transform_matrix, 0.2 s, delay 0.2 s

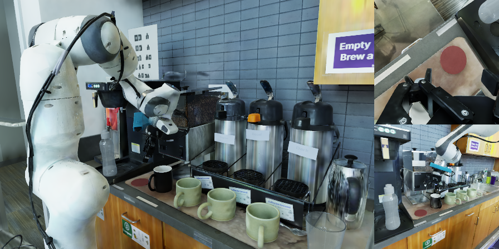R 454 269 156, -11 43 -90, 63 73 27, 79. Camera -215 -558 498, 74 64 -19, 65 -76 -2
matrix: -0.767 0.632 -0.112 0.454 0.538 0.727 0.426 0.269 0.350 0.266 -0.898 0.156; gripper: 0.079

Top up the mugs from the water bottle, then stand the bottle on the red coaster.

matrix: -0.532 0.828 -0.175 0.444 0.546 0.494 0.676 0.334 0.647 0.264 -0.715 0.165; gripper: 0.080
